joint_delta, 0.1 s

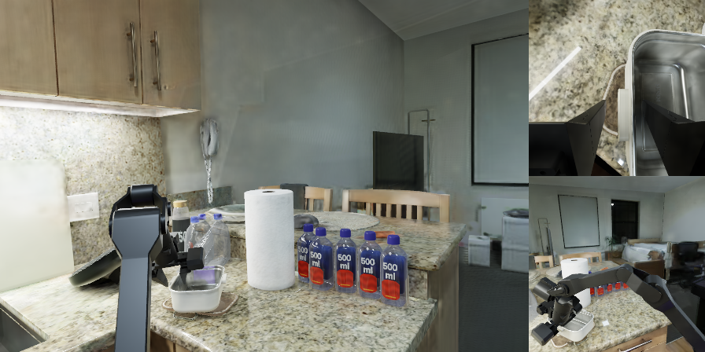R joints 52 131 114 -47 11 7, 369 411 66, 42 22 -88, 64 -76 12, 44. Camera -169 -341 400, 78 62 -7, 62 -78 -4

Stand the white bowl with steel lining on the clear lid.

R503483517465501503507
